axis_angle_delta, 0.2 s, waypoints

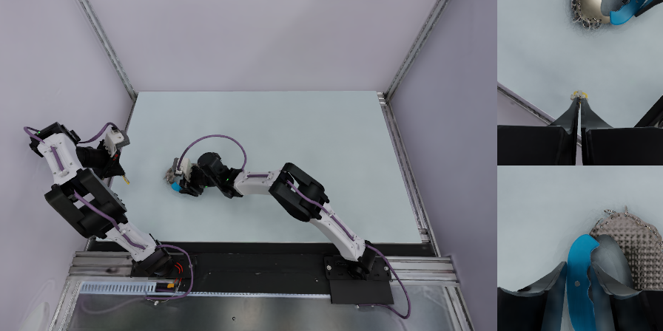R 270 278 40, 7 92 -38, 100 -6 4, 26. L 268 448 165, 37 -49 -79, -79 -62 2, 2. Camera -171 14 939, 51 2 -86, 2 -100 -2

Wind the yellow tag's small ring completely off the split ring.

right position: -0.2 0.0 -0.8; rotation: 0.03 -0.81 -0.59 0.2; gripper: 0.0
left gripper: 0.0
